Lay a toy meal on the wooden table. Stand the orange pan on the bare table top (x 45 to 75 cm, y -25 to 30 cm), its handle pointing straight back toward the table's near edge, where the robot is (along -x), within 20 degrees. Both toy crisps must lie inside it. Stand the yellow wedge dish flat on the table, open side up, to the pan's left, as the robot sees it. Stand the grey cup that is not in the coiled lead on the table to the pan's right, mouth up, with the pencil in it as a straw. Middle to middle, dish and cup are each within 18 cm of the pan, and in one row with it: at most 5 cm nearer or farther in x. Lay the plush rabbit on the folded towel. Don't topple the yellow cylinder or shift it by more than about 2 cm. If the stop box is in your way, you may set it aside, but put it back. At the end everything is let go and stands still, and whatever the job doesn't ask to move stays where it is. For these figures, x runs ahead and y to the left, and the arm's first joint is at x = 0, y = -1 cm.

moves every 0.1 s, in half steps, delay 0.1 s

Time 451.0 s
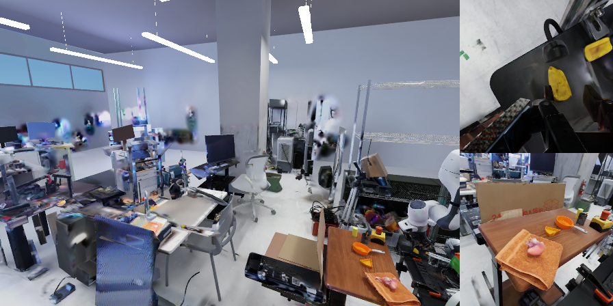C513 R792718545533592519556497417037e804556493

R502532510
R501528507499502506500
R501524507499502506500
R499522506499502506500
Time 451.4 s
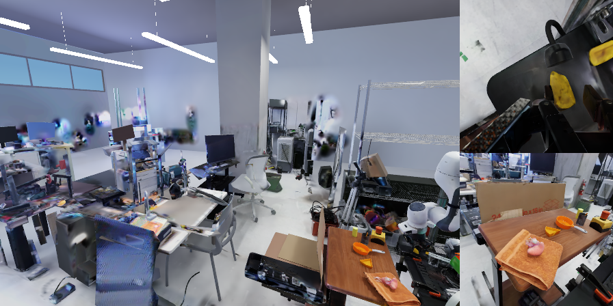C513 R794721546533592520556497417037e800559496

R497518505499500506500
R497516505499500506500
R496516503498500508500
R496514503497502507500
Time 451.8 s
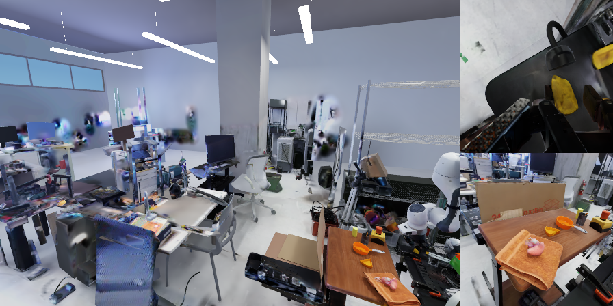C513 R795723547534592520556498417037e798560498

R497514501497502507500
R495512502497502505500
R496512500499502506500
R496512500498502508500
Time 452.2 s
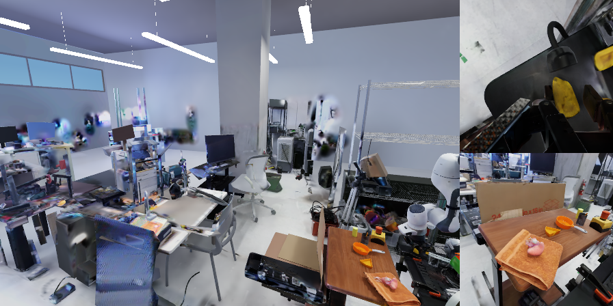C513 R795724547534592520556497417037e796561499

R496514500498500508500
R497512501497500507500
R497512501497500505500
R495510502497502505500
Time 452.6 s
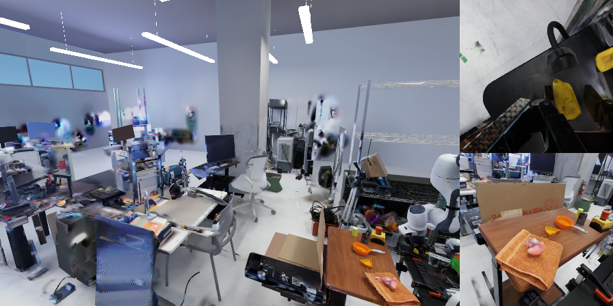C513 R796725547533592520556498417037e796562500

R493508501499502506500
R492508498498502508500
R493506497498500508500
R493506497497500507500
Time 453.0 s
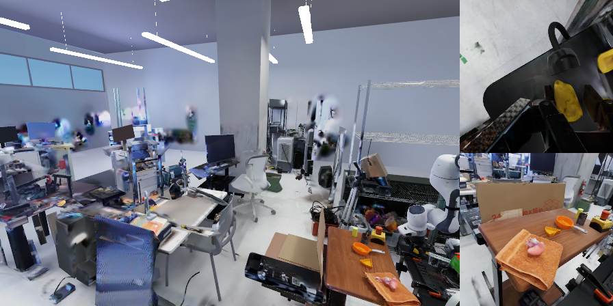C513 R795726548533592520556498417037e795562500

R496504498
hold
hold
hold
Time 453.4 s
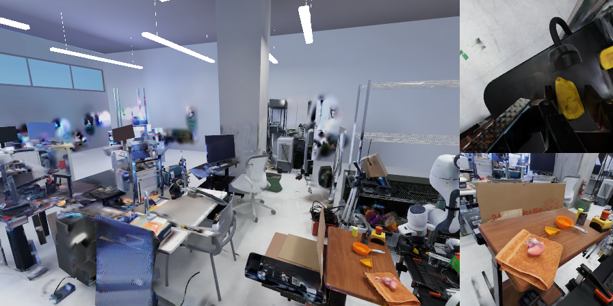C513 R795727547531593519555499417037e795563501

hold
hold
hold
hold
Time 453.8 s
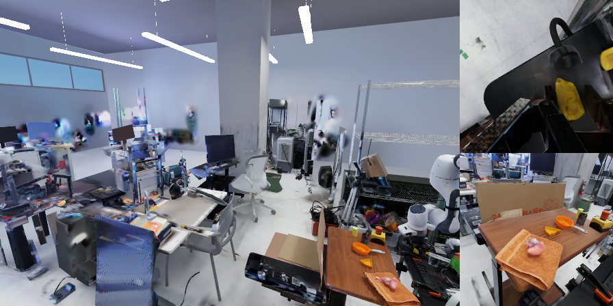C513 R795727548531593519556499417037e795563501

hold
hold
R499502497
hold
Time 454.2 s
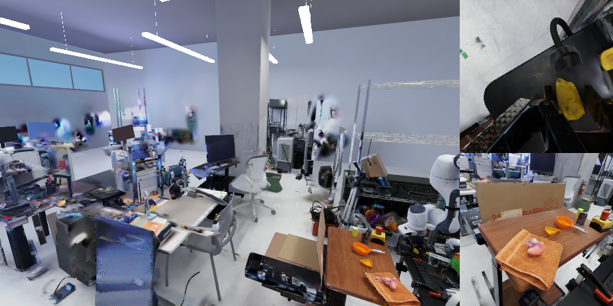C513 R795727548531593519556498417037e795563501

R499504497
R499504497
R499504497
R499504497
R499504497
R499504497
R499504497
R499504497
R499504497
R499500497500500500463
R499498497500500500463
R500500496500500500467
